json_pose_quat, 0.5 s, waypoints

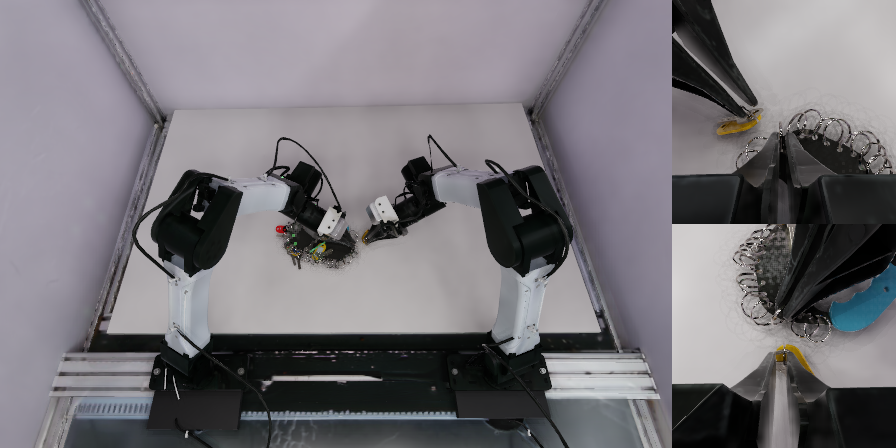R 305 -59 46, -27 84 -47, 89 40 22, 3. L 293 -10 43, -35 -84 -41, -85 47 -24, 2. Camera -115 -1 853, 49 3 -87, 0 -100 -3
{"right": {"position": [0.305, -0.059, 0.046], "rotation": [0.376, -0.417, -0.748, -0.353], "gripper": 0.003}, "left": {"position": [0.293, -0.010, 0.043], "rotation": [0.408, 0.367, -0.755, 0.358], "gripper": 0.002}}

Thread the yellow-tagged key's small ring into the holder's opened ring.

{"right": {"gripper": 0.000}, "left": {"position": [0.283, -0.007, 0.041], "rotation": [0.436, 0.378, -0.740, 0.346], "gripper": 0.000}}
